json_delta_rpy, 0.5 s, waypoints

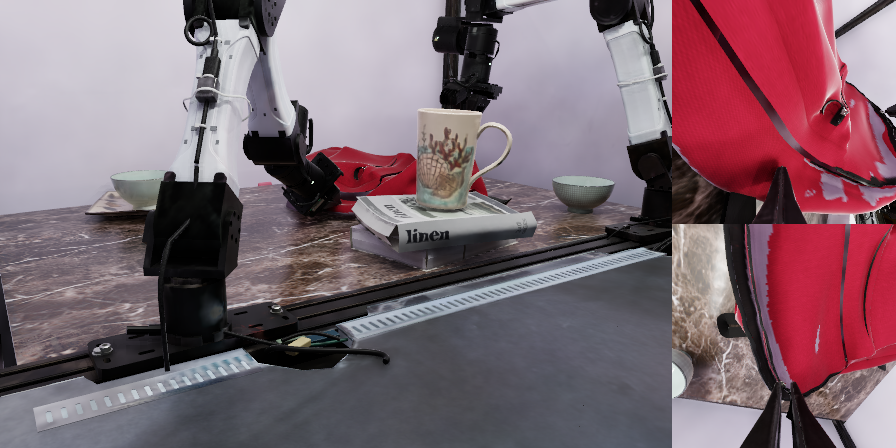R 366 -291 153, 6 12 -99, 92 37 10, 11. L 383 9 34, 38 -77 -51, -28 -62 73, 0. Camera -552 563 269, 83 -49 -25, -51 -86 -1

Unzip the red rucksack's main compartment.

{"right": {"position": {"x": -23.3, "y": 21.9, "z": 4.4}, "rotation": {"roll": 1.6, "pitch": -0.8, "yaw": -8.2}, "grip": 0.00}, "left": {"position": {"x": -4.0, "y": 2.5, "z": -12.5}, "rotation": {"roll": 0.9, "pitch": 1.6, "yaw": 0.0}}}
